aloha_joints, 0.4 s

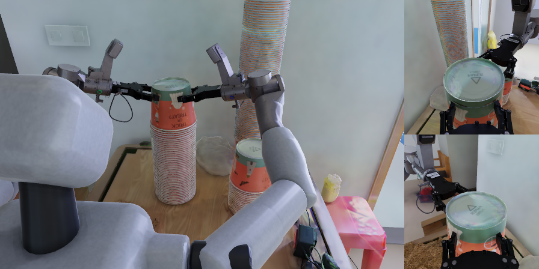R joints 81 36 -48 -56 43 30 64, 625 -125 433, 37 88 -29, 92 -39 0, 70. L joints -72 15 29 -64 -23 45 -57, 626 -19 435, 37 -89 -28, -92 -38 0, 70. Camera -281 -222 810, 86 4 -50, 5 -100 1
[-1.264, 0.254, 0.510, -1.109, -0.395, 0.789, -0.992, 1.00, 1.408, 0.632, -0.833, -0.980, 0.757, 0.531, 1.123, 1.00]

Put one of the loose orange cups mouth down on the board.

[-1.278, 0.246, 0.514, -1.099, -0.397, 0.792, -1.001, 1.00, 1.424, 0.627, -0.841, -0.974, 0.759, 0.536, 1.133, 1.00]
